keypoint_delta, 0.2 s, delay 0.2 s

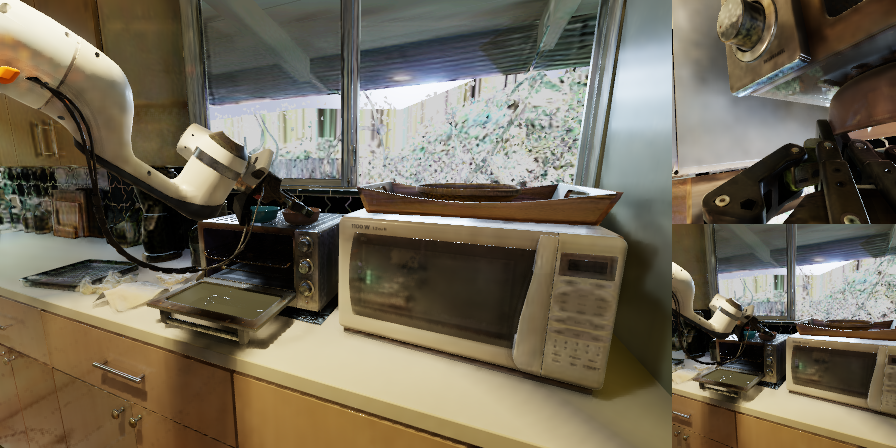R -77 116 804, 72 56 42, -40 -16 90, 5. Camera 411, 0 18 98, 100 0 0

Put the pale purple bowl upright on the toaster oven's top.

R501498501497500504501502495
